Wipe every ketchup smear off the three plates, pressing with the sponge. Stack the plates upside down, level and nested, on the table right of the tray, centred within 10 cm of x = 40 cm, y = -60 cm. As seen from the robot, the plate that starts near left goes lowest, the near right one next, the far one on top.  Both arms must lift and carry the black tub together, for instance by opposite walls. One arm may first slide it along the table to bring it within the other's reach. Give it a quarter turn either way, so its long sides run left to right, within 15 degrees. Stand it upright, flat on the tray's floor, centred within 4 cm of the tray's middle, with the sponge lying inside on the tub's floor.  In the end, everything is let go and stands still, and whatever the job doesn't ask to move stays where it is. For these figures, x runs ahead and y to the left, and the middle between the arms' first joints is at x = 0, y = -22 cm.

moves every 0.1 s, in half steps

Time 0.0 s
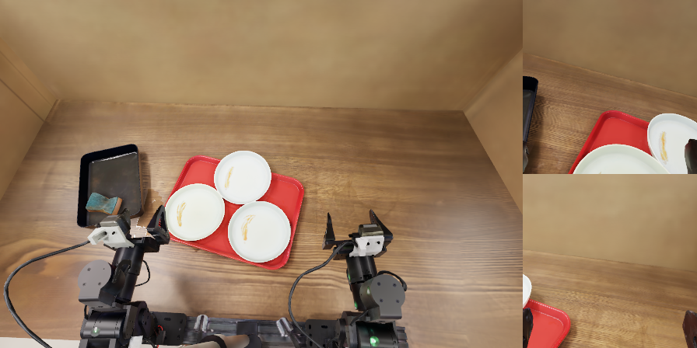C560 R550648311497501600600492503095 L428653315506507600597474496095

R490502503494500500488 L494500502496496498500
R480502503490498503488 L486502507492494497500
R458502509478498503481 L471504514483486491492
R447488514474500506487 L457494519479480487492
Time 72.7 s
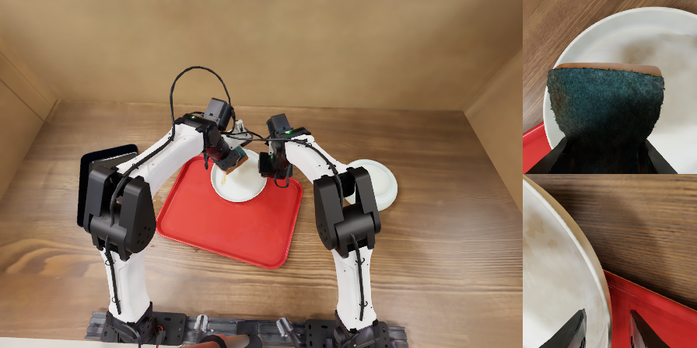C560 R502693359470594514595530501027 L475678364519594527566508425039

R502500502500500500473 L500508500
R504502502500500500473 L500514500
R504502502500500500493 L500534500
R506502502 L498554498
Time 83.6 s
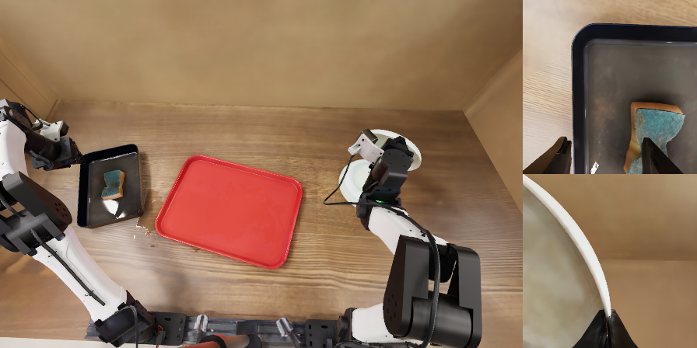C560 R592645360555510583510401505003 L361672360503597526596490527042

R486486527509472483498 L470506534510504493494
R490482525511474485498 L470514532509504491494
R488488523507476487498 L474518524507502491494
R483486521507478489498 L477512522508502493494
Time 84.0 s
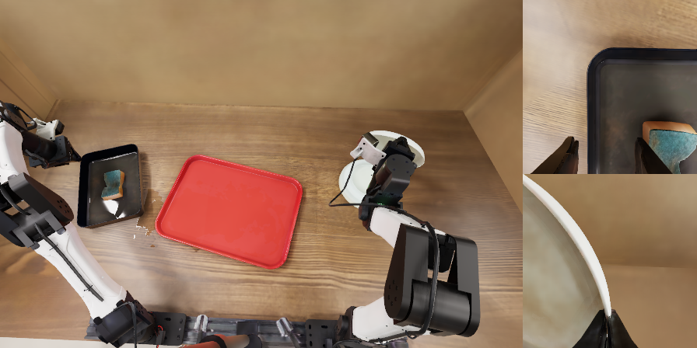C560 R594646361552506585504400504003 L355675364505596529596487526034

R481480521509478491498 L485502519508502495500
R481478519510480493498 L491502517508502495500
R479478517508480495498 L493506515506502496500
R479476517508480495498 L493510513506502496500
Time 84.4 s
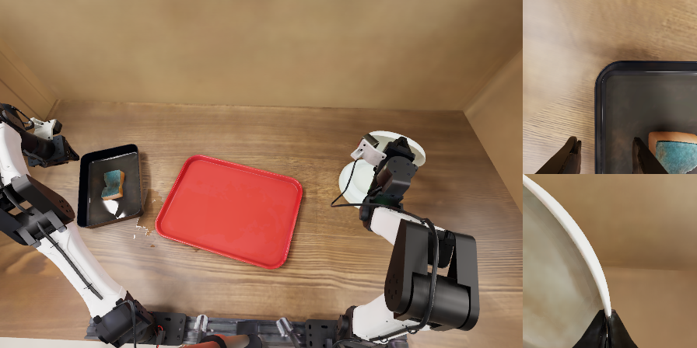C560 R595647362551504586502400504003 L353676366506595531596485526031

R479476517508482497498 L493512513504502494500
R479476517510482497498 L493512511504502496500
R479474517510482497498 L495508510506502496500
R481480515506484498498 L497502508
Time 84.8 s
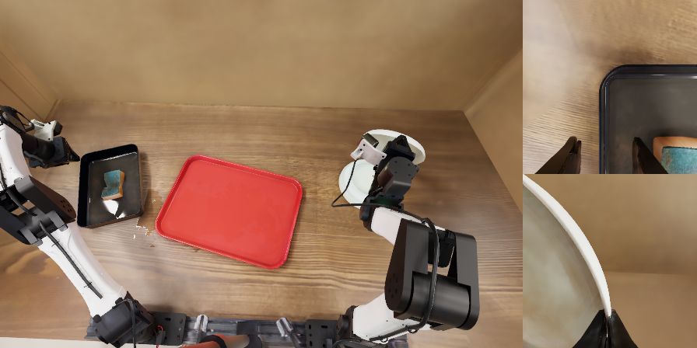C560 R594646363548502588501400502003 L352678366508595531595484525031

R485484513504488498498 L499500508
R489484511504492498498 L499502508
R494484506504496498498 L501500508
R498484506 L499498508
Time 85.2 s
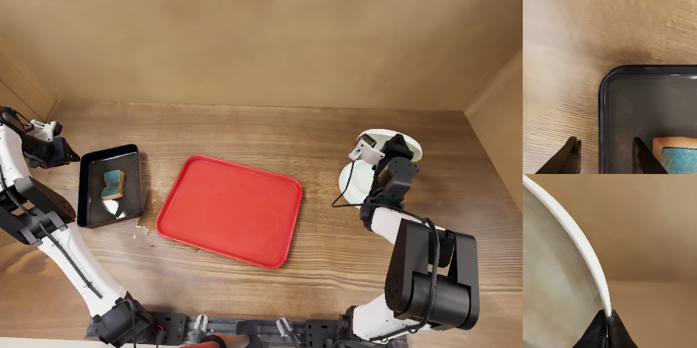C560 R592646363544502590501400502003 L352678367509595531595483525031

R500486504 L499498508
R502486504 L498500504
R502490502
R502494502
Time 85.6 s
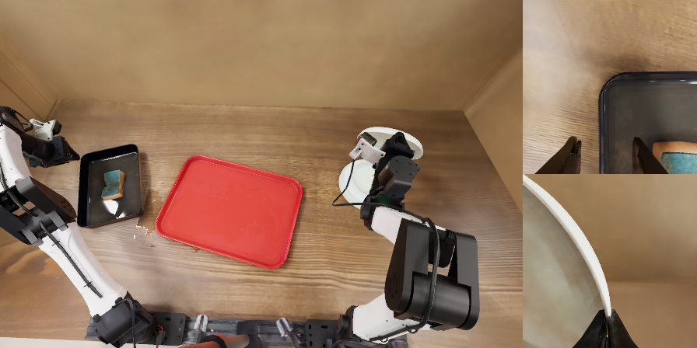C560 R592644364544501590500400501003 L352678368509594533595482524031

hold
hold
hold
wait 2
R498510500 L500508500
